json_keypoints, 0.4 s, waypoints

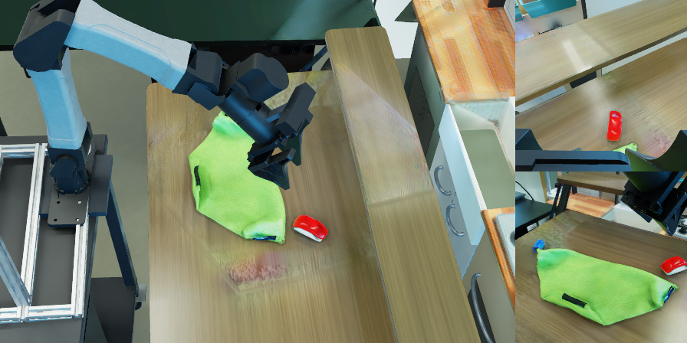R 410 -77 123, 68 -30 -67, -41 -91 -1, 55. Camera 327 -878 1148, 2 62 -79, 100 -3 0
{"arm": {"points": [328.5, -41.2, 203.5, 425.3, -42.9, 123.3, 394.2, -111.1, 122.3]}}

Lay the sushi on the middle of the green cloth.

{"arm": {"points": [334.3, -49.1, 167.5, 425.0, -57.7, 80.9, 387.9, -123.1, 81.1]}}
